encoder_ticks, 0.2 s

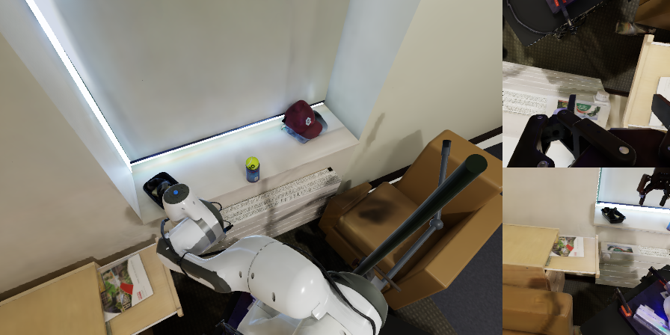R joints -12 -35 -7 -156 -3 120 10, 325 -107 318, -1 1 -100, 46 89 1, 90. Camera -12 126 1253, 28 -54 -80, -89 -45 0
1917,1649,1969,273,2009,3418,2165,90

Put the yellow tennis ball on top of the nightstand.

1855,1772,1890,367,1970,3447,2108,90
